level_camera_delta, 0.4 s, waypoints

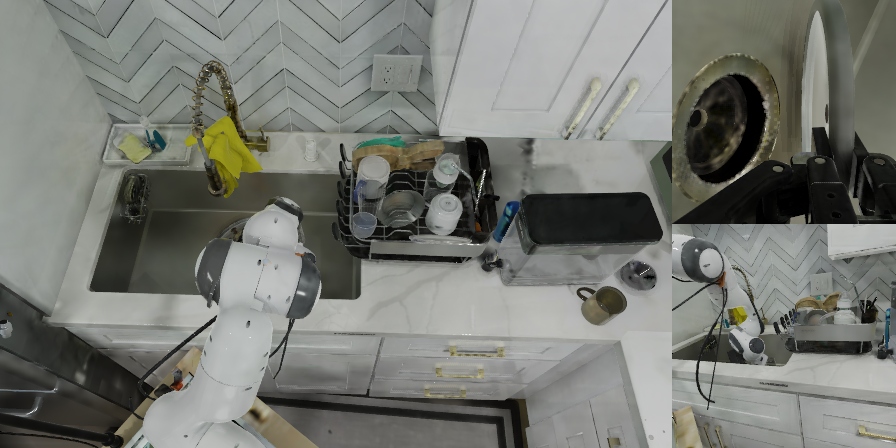R -276 1324 725, -60 58 55, -42 -81 41, 12. Camera 1178, 0 86 51, 100 0 0

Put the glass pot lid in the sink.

R498516515503501502488
